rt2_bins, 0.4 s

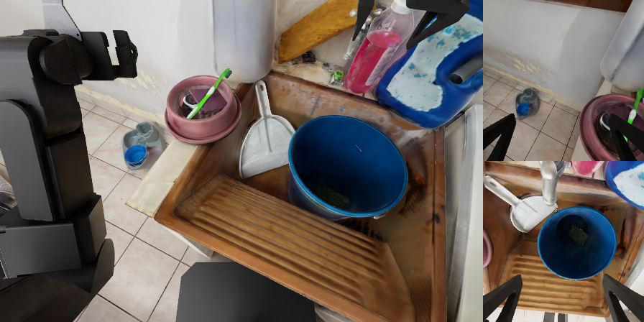R 572 -212 536, 9 -2 -100, -27 -96 0, 85. L 583 272 500, 88 0 -48, 0 -100 -1, 99. Base. Camera 216 24 742, 49 0 -87, 0 -100 0

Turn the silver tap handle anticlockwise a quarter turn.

0 169 127 145 125 132 87 52 128 128 128 128 128 128 2 128 128 128
